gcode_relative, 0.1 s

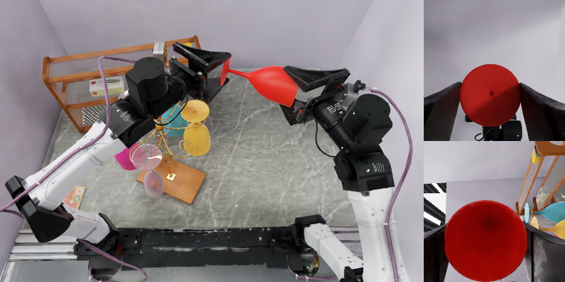R 248 -185 470, 91 42 0, -1 2 -100, 82. L 293 -41 473, 73 -68 -1, 0 0 100, 75. Camera -189 -3 949, 51 -2 -86, -1 -100 2

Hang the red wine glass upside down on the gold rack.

T1 G91 G1 X0.0 Y0.0 Z0.0 A0.0 B0.0 C0.0 S70.5
T2 G91 G1 X0.0 Y0.0 Z0.0 A0.0 B0.0 C0.0 S61.5
